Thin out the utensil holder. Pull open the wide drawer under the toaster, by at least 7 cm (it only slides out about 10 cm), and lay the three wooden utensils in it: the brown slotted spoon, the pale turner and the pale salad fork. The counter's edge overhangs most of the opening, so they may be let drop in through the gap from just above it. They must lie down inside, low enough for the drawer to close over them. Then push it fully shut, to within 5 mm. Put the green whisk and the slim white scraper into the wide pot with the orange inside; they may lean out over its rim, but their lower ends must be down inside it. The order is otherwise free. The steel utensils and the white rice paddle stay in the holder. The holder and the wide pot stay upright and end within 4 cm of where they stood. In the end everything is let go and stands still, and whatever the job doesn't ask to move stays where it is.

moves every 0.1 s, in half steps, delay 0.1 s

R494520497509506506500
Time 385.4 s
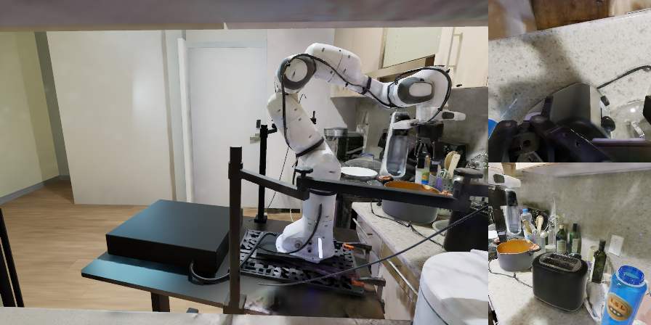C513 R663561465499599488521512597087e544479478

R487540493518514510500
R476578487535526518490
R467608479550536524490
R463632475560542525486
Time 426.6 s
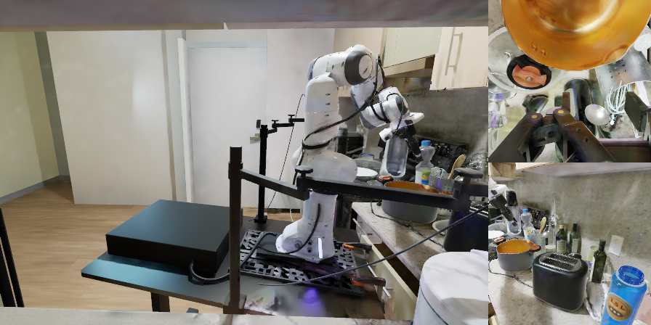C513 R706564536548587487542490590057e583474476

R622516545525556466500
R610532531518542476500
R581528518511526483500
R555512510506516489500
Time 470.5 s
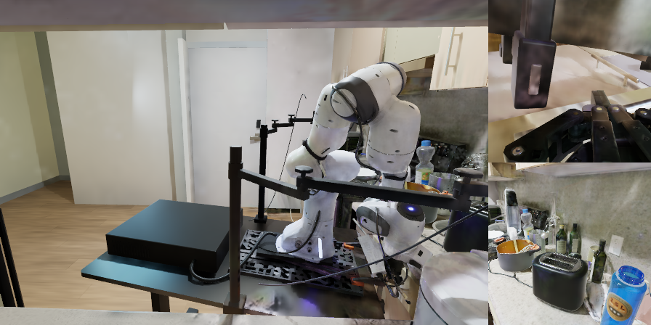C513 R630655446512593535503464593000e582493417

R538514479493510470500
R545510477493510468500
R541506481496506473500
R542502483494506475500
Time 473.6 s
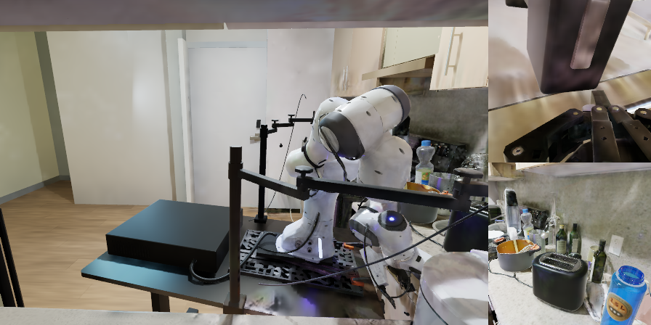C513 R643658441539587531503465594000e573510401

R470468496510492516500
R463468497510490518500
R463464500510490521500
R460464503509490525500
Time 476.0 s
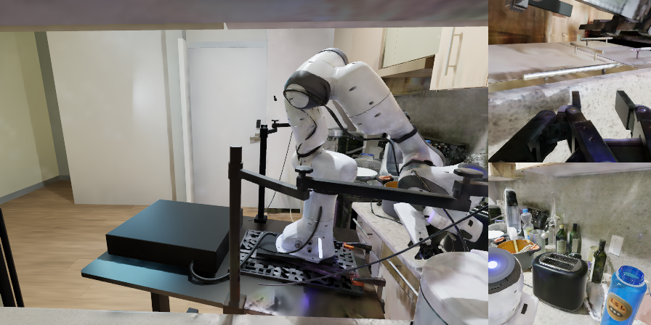C513 R642620435502589546501454589039e554484433

R478500534511500508500
R479500535511498508500
R482502530509498506500
R487504521504498504500
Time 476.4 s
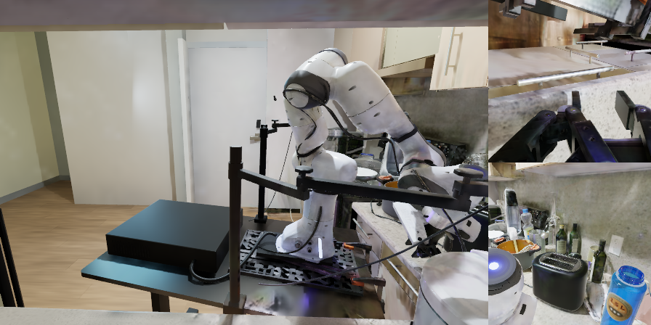C513 R641619438500587548502452587039e554484433

R493504513
R494504506
R496504501
R497504497
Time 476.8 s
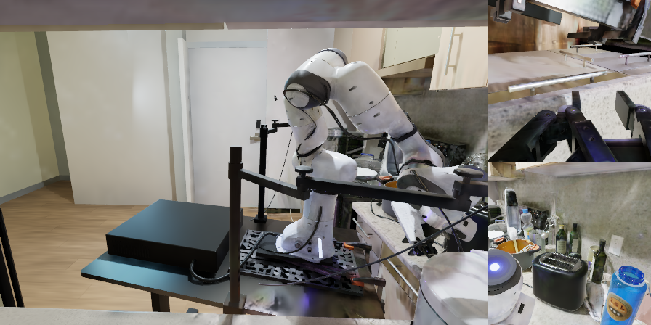C513 R640619440499587550503450587039e554484434

R499502496
R499502496
R499502496
R499502496
R499502496
R500502497
hold
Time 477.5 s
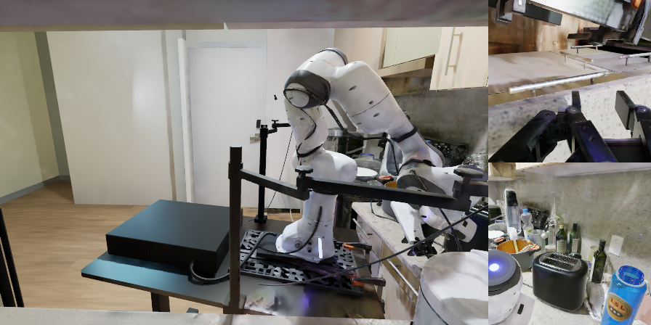C513 R639619440498587550503450587039e554484434

hold
hold
hold
hold
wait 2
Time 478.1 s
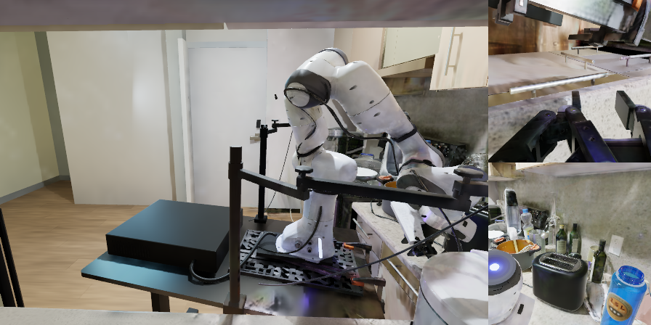C513 R639619440498587550502450587039e554484434

hold
hold
hold
hold
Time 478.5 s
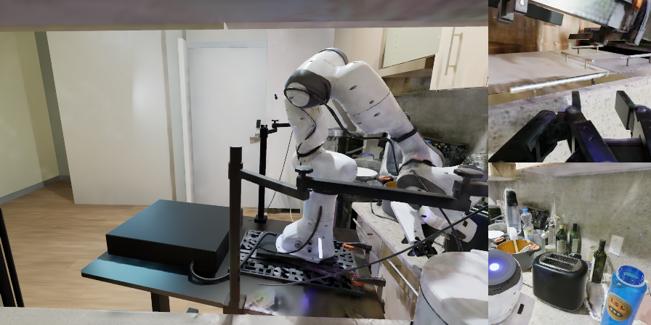C513 R639619440498587549502451587039e554484434

hold
hold
hold
hold
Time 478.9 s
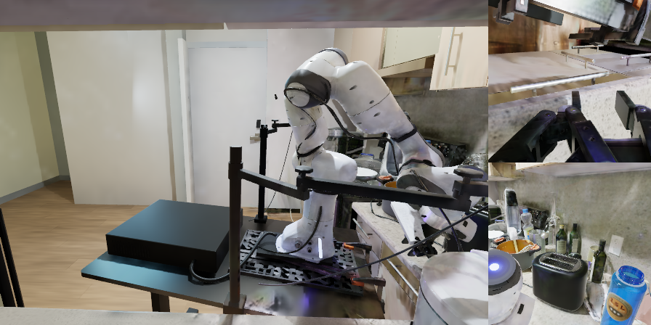C513 R639619440498587549502451587039e554484434

done
